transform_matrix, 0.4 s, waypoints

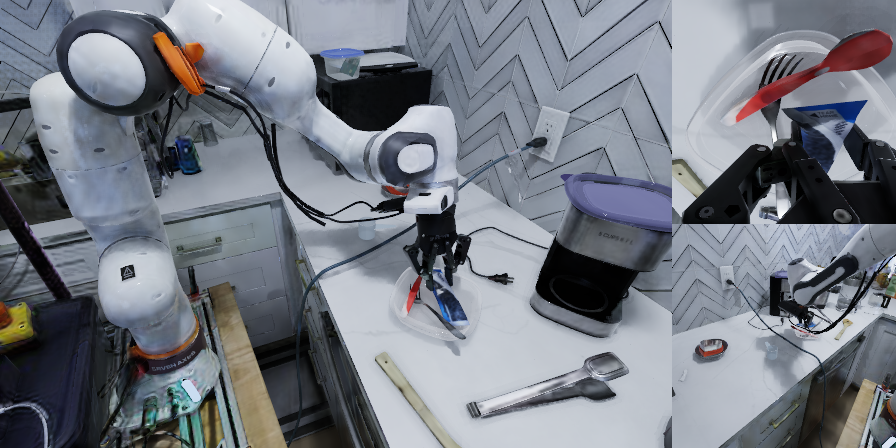R 519 -194 55, -5 -31 -95, 98 -21 2, 40. Camera 125 -547 544, 35 75 -56, 89 -45 -4
matrix: 0.202 0.978 -0.047 0.519 0.927 -0.206 -0.312 -0.194 -0.315 0.019 -0.949 0.055; gripper: 0.040

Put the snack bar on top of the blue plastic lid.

matrix: 0.185 0.981 -0.063 0.521 0.934 -0.195 -0.299 -0.192 -0.306 -0.003 -0.952 0.144; gripper: 0.000
